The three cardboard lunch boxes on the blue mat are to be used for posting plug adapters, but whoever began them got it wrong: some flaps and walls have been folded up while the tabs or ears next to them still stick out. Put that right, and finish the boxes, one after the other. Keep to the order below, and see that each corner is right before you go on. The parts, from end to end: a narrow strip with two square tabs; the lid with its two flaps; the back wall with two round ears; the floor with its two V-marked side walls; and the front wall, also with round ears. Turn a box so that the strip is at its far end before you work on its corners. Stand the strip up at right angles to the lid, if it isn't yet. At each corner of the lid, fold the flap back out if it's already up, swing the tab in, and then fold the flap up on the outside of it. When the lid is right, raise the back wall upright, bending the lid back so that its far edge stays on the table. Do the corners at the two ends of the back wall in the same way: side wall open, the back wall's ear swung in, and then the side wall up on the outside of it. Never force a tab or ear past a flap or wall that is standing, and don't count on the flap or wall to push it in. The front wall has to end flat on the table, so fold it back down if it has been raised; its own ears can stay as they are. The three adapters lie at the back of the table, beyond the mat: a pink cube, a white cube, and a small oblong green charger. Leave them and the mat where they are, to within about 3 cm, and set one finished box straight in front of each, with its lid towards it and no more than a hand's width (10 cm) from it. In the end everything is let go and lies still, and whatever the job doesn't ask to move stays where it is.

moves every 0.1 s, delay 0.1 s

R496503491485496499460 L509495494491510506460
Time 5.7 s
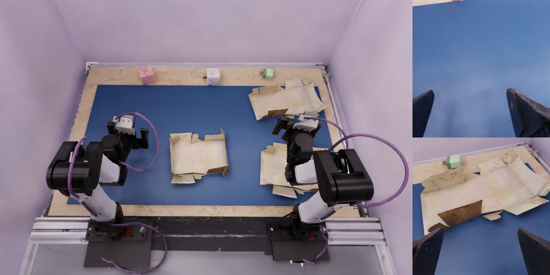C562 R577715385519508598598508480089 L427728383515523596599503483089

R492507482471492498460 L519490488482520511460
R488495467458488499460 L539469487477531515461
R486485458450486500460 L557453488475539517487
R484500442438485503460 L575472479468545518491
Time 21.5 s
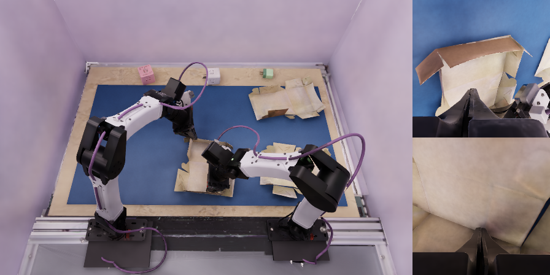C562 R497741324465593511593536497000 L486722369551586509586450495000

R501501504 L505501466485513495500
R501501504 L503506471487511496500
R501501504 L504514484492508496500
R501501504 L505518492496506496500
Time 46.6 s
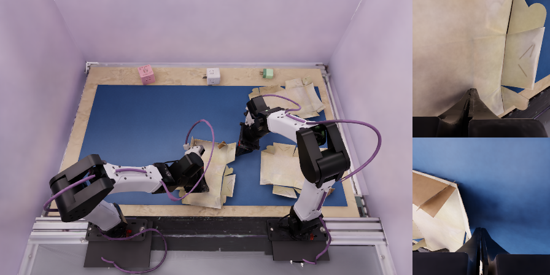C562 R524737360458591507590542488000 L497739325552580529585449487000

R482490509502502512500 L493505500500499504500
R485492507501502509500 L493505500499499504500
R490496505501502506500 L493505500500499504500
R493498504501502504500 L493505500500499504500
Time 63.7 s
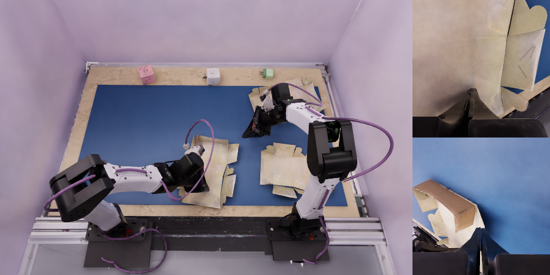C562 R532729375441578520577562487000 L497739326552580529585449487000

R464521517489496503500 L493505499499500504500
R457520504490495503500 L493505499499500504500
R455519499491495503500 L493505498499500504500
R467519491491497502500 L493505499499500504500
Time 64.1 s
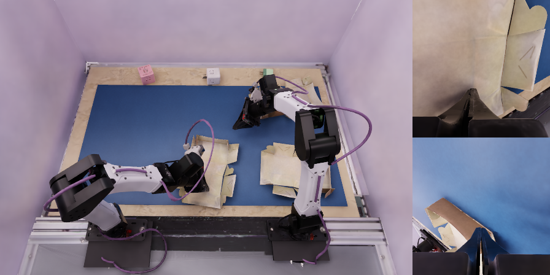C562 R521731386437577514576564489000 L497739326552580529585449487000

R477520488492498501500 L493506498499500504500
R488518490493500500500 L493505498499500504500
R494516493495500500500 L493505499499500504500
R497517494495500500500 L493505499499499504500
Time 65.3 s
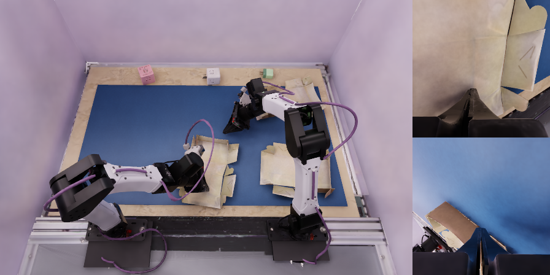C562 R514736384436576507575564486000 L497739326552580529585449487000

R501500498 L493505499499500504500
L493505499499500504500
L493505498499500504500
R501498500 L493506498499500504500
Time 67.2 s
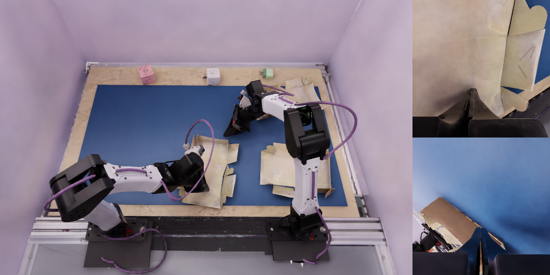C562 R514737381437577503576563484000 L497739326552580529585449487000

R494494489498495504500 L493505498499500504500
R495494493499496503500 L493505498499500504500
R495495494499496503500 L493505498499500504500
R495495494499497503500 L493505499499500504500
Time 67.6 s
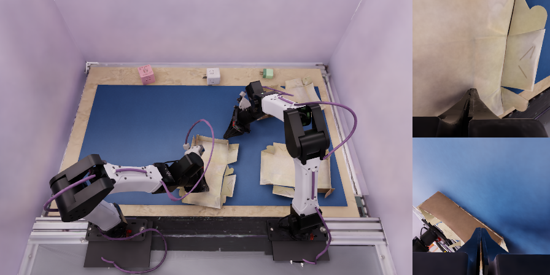C562 R514737379436577500576563484000 L497739326552580529585449487000

R495495495499497503500 L493505499499499504500
R495495496500497503500 L493505499499500504500
R496496496500498502500 L493505499499500504500
R497496498 L493505498499500504500
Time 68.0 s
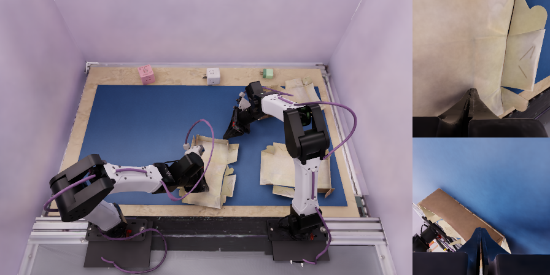C562 R514737378435576499575564484000 L497739326552580529585449487000

R498497499 L493505498499500504500
L493505499499500504500
L493505498499500504500
L493505499499500504500
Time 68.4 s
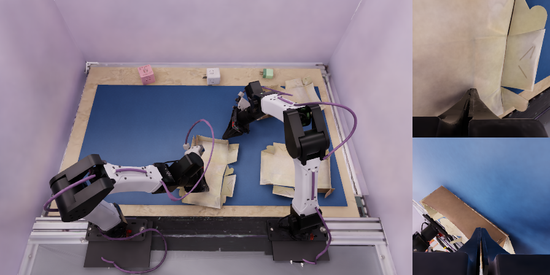C562 R513736377434575498575565486000 L497739326552580530585449487000

R506496503500500498500 L493505499499500504500
R512491505499499497500 L493505498499500504500
R523483509502501497500 L493505499499500504500
R532476515505502497500 L493505499499500504500
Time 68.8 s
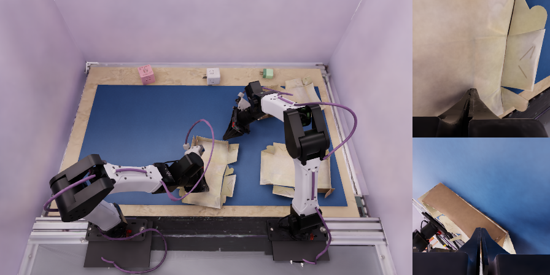C562 R513735376435576496575564486000 L497739326552580530585449487000

R540478509508505496500 L493505498499500504500
R543481503509506495500 L493505498499500504500
R534493487508507495500 L493505499499500504500
R525507473505507493500 L493505499499499504500
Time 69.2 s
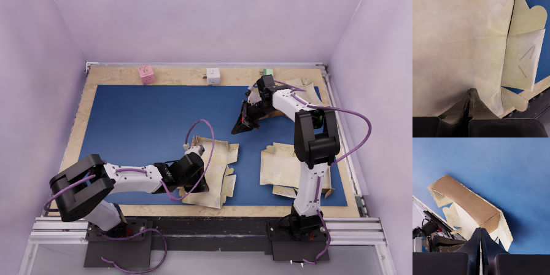C562 R522726377435576504575565488000 L497739326552580530585449487000

R511521469502506493500 L493505499499500504500
R502526473502506493500 L493505499499500504500
R496524484502505494500 L493505498499500504500
R493521489502504494500 L493505498499500504500
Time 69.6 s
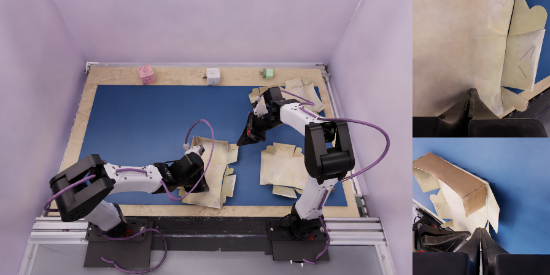C562 R525728364437578506577563486000 L497739326552580530585449487000

R497514501502504495500 L493505498499500504500
R502511507502504496500 L493505498499500504500
R504509509502504496500 L493505499499500504500
R505509508502504496500 L493506499499500504500
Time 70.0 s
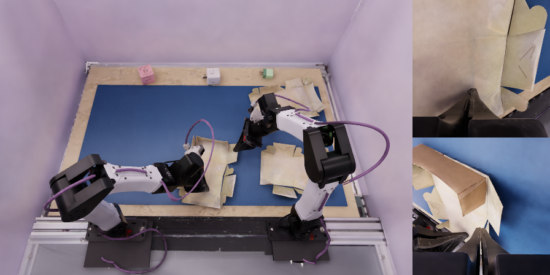C562 R523730361438579506578562487000 L497739326552580530585449487000

R505509507501504496500 L493505498499500504500
R505509506501504496500 L493505498499500504500
R505508504500503497500 L493505499499500504500
R504507503500503498500 L493505498499500504500
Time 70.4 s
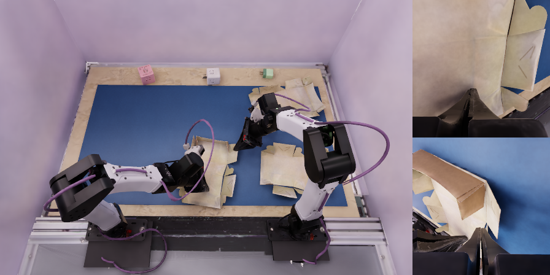C562 R523731363440580508578561487000 L497739326552580530585449487000

R503505502 L493505499499500504500
R502504501 L493505498499500504500
R501502500 L493505499499500504500
L493505499499500504500
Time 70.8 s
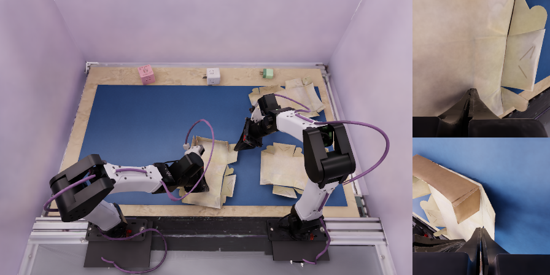C562 R524732363441580510579559486000 L497739326552580530585449487000

L493505498499500504500
L493505498499500504500
L493506498499500504500
L493505499499500504500
L493505498499500504500
L493505498499500504500
L493505498499500504500
L493505498499500504500
L493505499499500504500
L493505499499500504500
L493505498499500504500
L493505498499500504500
L493505498499500504500
R495505507502503495500 L493505499499500504500
R490508516506507491500 L493506498499500504500
R486507518508508491500 L493505499499500504500
R481502518509506494500 L493505499499500504500
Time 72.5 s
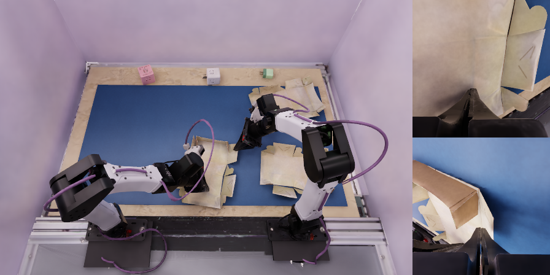C562 R523734364445582512581557484000 L497739326552580530585449487000

R485499515508505497500 L493505498499500504500
R489498514506504499500 L493505498499500504500
R493498511505503499500 L493505498499500504500
R495498509504502499500 L493505498499500504500
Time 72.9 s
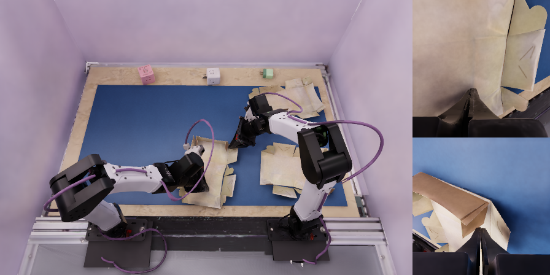C562 R519734367447583517582555484000 L497739326552580530585449487000

R510496492498495503500 L493505498499500504500
R526494477492488508500 L493505498499500504500
R539495476490489507500 L493506498499500504500
R549496480491493505500 L493505498499500504500
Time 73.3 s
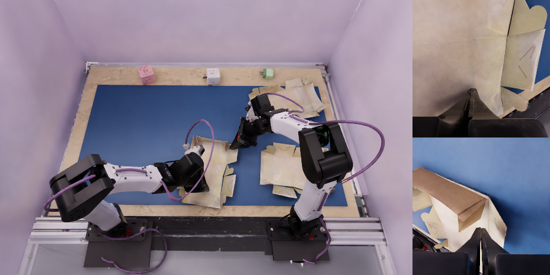C562 R522734365444582513581557485000 L497739326552580530585449487000

R531497485494494503500 L493505498499500504500
R513497487497494503500 L493505498499500504500
R500496490499494502500 L493505498499500504500
R496496493500495502500 L493505498499500504500
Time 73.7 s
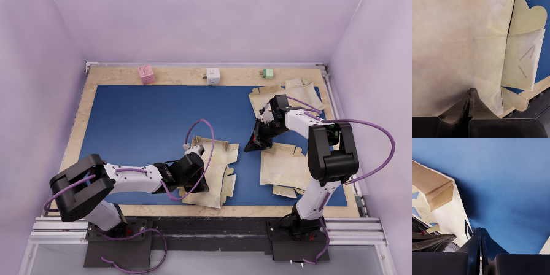C562 R533734362443582508580558482000 L497739326552580530585449487000

R497497495500496502500 L493505498499500504500
R496497496500497502500 L493505498499500504500
R497497497500497502500 L493505498499500504500
R497497499 L493505498499500504500
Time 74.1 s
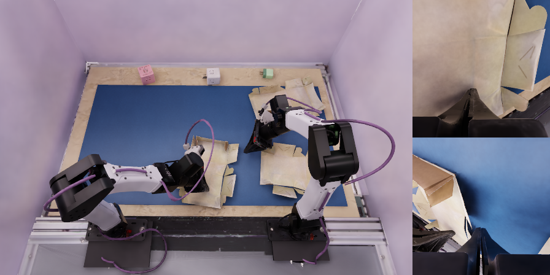C562 R533733361441581506579559484000 L497739326552580530585449487000

R498498500 L493505498499500504500
R498498501 L493505498499500504500
R499498502 L493505498499500504500
R499499503 L493505498499500504500
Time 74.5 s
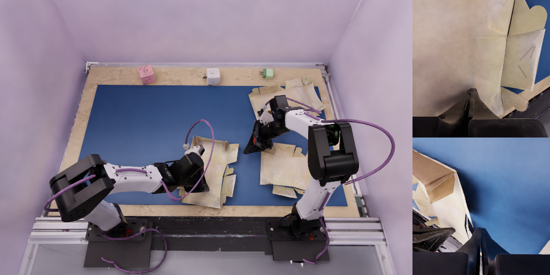C562 R532733360441580504579559485000 L497739326552580530585449487000

R500499503 L493505498499500504500
R500499503 L493505498499500504500
R500499503 L493505498499500504500
R500499503 L493505498499500504500
R500499503 L493505498499500504500
R500499503 L493505498499500504500
R500499503 L493505498499500504500
R500499502 L493505498499500504500
L493505498499500504500
L493505498499500504500
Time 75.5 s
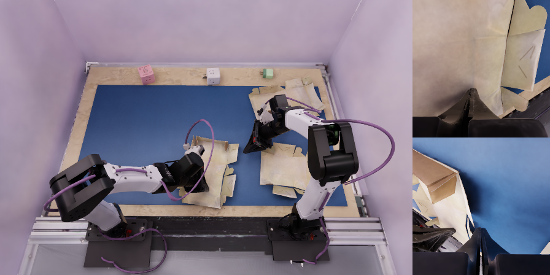C562 R532733361440580505579560485000 L497739326552580530585449487000

L493505499499500504500
R506510500499504489500 L493505498499500504500
R513520500499507478500 L493505498499500504500
R506522502501507473500 L493505498499500504500
R498521504504507473500 L493505498499500504500
R489514506506505481500 L493505498499500504500
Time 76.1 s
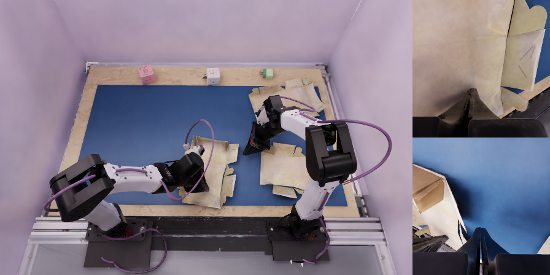C562 R532736360453588505587548484000 L497739326552580530585449487000

R485508509507505488500 L493505498499500504500
R484499511505505499500 L493505498499500504500
R482492511503504508500 L493505498499500504500
R482489512503504513500 L493505498499500504500
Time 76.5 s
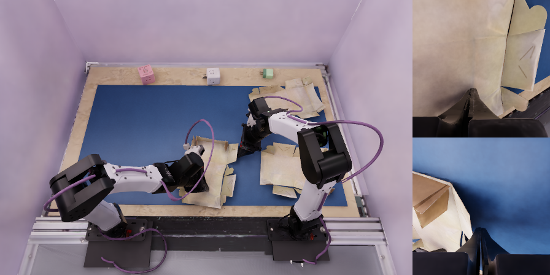C562 R526738359461592508590540486000 L497739326552580530585449487000

R481486512502503515500 L493505498499500504500
R483488510502502512500 L493505498499500504500
R485491507502502509500 L493505498499500504500
R490494506502502506500 L493506498499500504500
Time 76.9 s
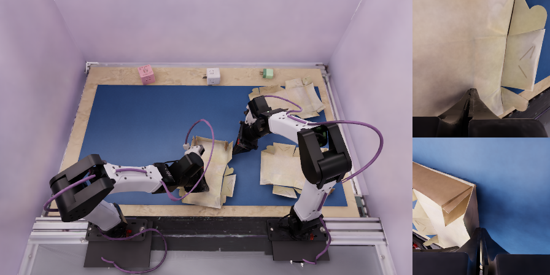C562 R521736361451587509585550485000 L497739326552580530585449487000

R494496506502502504500 L493506498499500504500
R497497504 L493505498499500504500
R498499503 L493505498499500504500
R499499503 L493505498499500504500
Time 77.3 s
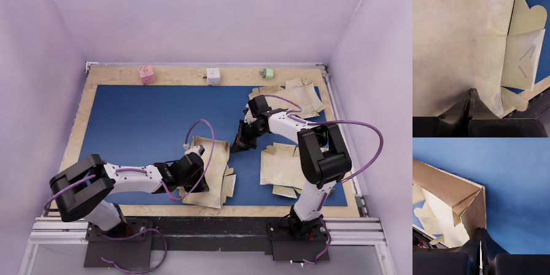C562 R520735362448585510583553485000 L497739326552580530585449487000

R499499503 L493505498499500504500
R499499502 L493505498499500504500
L493505498499500504500
L493505498499500504500
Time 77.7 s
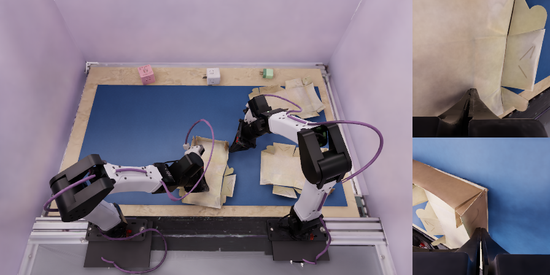C562 R519734363447584511583554485000 L497739326552580530585449487000

L493505498499500504500
R501501498 L493505498499500504500
R501501498 L493505498499500504500
R501501498 L493505498499500504500
R501501498 L493505498499500504500
R501501498 L493505498499500504500
R501501498 L493505498499500504500
R501501498 L493505498499500504500
R501501498 L493505498499500504500
R501500498 L493505498499500504500
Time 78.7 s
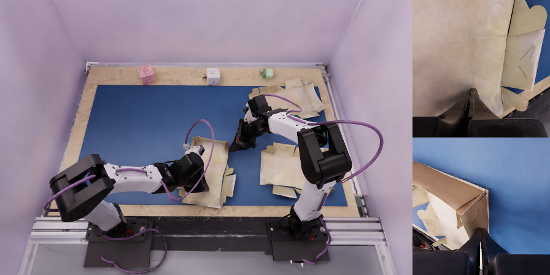C562 R519734363447584512583554485000 L497739326552580530585449487000

L493505498499500504500
L493505498499500504500
L493506498499500504500
L493505498499500504500
R508492494498500499500 L493505498499500504500
R516485488495499498500 L493505498499500504500
R517472489496500499500 L493505498499500504500
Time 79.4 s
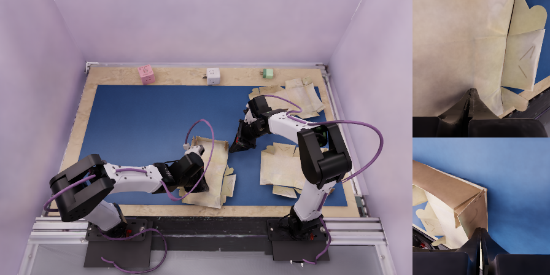C562 R519734362447584510583554484000 L497739326552580530585449487000

R516461495 L493505498499500504500
R515459505501503496500 L493505498499500504500
R514461514504505493500 L493505498499500504500
R509472511507507483500 L493505498499500504500
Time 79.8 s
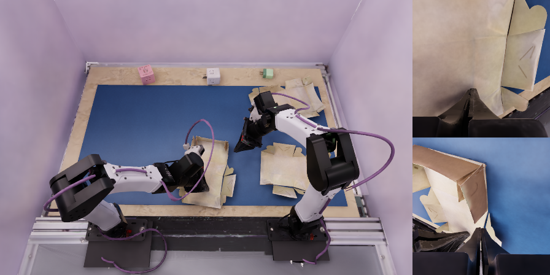C562 R523726360449585509584552482000 L497739326552580530585449487000

R505483506510509473500 L493505498499500504500
R495488503521511463500 L493505498499500504500
R486488502533512457500 L493505498499500504500
R488491501540513460534 L493505498499500504500
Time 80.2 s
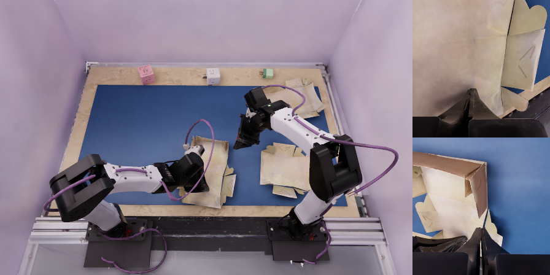C562 R522722360465592517591538483000 L497739326552580530585449487000

R495496503544514465534 L493505498499500504500
R508506505537514474527 L493506498499500504500
R514510507530513480500 L493506498499500504500
R514502515522511488500 L493505498499500504500
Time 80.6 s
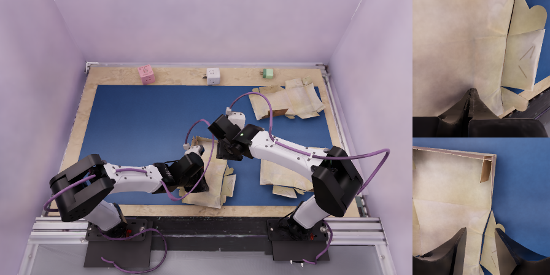C562 R514723351497587549600507494034 L497739326552580530585449487000

R511494518516510494500 L493505498499500504500
R507490518512508497500 L493505498499500504500
R506492514509506498500 L493505498499500504500
R505493512508504498500 L493505498499500504500
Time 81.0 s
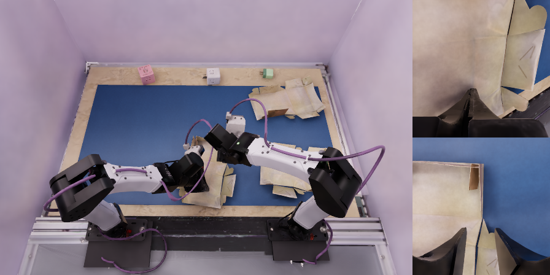C562 R516724353505582557599502489034 L497739326552580530585449487000

R505493510507504498500 L493505498499500504500
R505494509506503498500 L493505498499500504500
R505496506504503498500 L493505498499500504500
R503497503503501499500 L493505498499500504500
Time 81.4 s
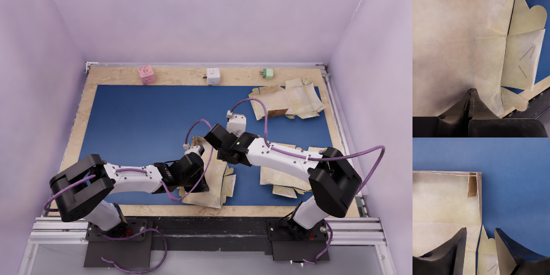C562 R517723355507579561599502486034 L497739326552580530585449487000

R501498501 L493505498499500504500
L493505498499500504500
L493505498499500504500
R500502498 L493505498499500504500
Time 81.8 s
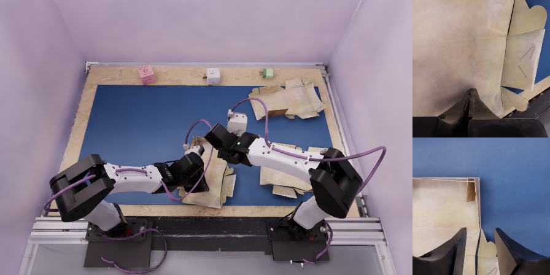C562 R517722356508577563599502485034 L497739326552580530585449487000

R500502498 L493505498499500504500
R500502498 L493505498499500504500
L493506498499500504500
L493505498499500504500
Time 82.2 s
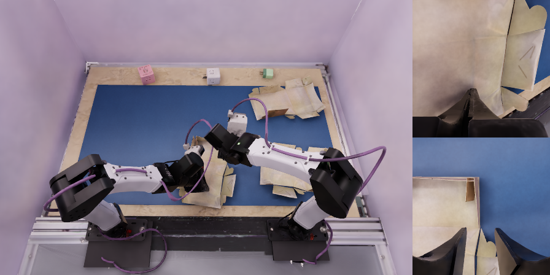C562 R518722356508577563599502485034 L497739326552580530585449488000

R495507506501499502500 L493505498499500504500
R490512512502498504500 L493505498499500504500
R494526514501499502500 L493505498499500504500
R499538515499499499500 L493505498499500504500
R504541511497500497500 L493505498499500504500
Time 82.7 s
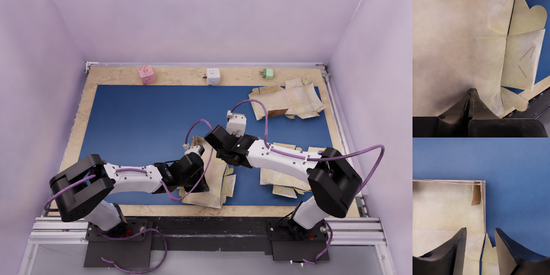C562 R516725357506575565599505486034 L497739326552580530585449488000

R506535509496500497500 L493505498499500504500
R502519507 L493505498499500504500
R499510506 L493505498499500504500
R499508504 L493505498499500504500
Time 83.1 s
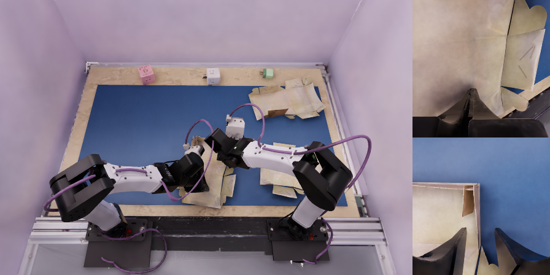C562 R517733359508576564599501486034 L497739326552580530585449488000

R501510502497500500500 L493505498499500504500
R502510501496500500500 L493505498499500504500
R502510501496500499500 L493505498499500504500
R502509500496500499500 L493505498499500504500
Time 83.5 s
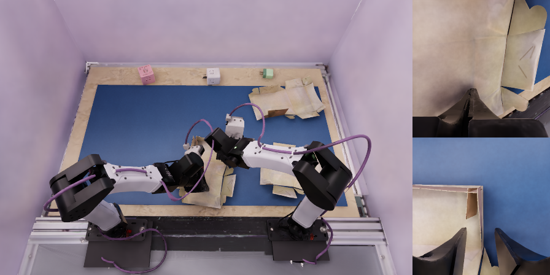C562 R517733360507576565599502486034 L497739326552580530585449488000

R501506500 L493505498499500504500
L493506498499500504500
L493505498499500504500
R499498501 L493505498499500504500
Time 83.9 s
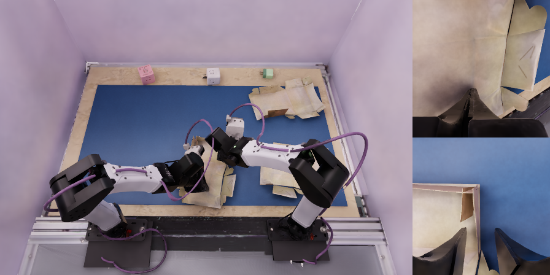C562 R518736360508578562599501486034 L497739326552580530585449488000

R499498501 L493505498499500504500
R499498501 L493505498499500504500
R499498501 L493506498499500504500
R499498501 L493505498499500504500
R499498501 L493505498499500504500
R499498501 L493505498499500504500
R499498501 L493505498499500504500
R499498501 L493505498499500504500
R499498501 L493505498499500504500
R499498501 L493505498499500504500
L493505498499500504500
